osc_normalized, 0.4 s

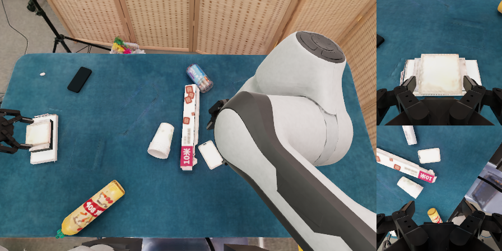R 331 -74 293, -13 28 -95, -91 -41 0, 85. L 404 545 59, 14 -60 -79, -97 -24 0, 85. Camera 154 -5 853, 37 1 -93, 5 -100 1

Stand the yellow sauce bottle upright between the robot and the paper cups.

[0.000, 0.000, 0.000, 0.000, 0.000, 0.000, -1.00, -0.016, 0.030, 0.115, 0.008, 0.018, 0.012, -1.00]
